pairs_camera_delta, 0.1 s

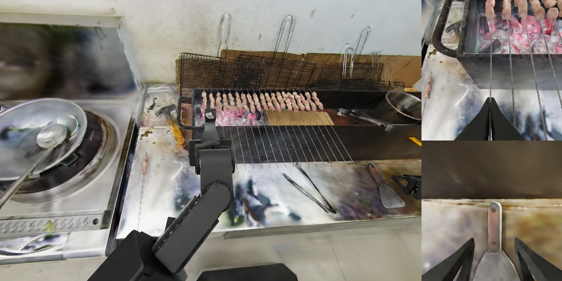R 750 147 660, -10 -28 95, 99 -3 10, 50. L -10 13 495, -10 -19 98, 100 -2 10, 1. Camera 667, 7 -56 -83

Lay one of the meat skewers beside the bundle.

R: position x=+0 y=+0 z=+0 grip=+1 | L: position x=+0 y=+0 z=+0 grip=-1
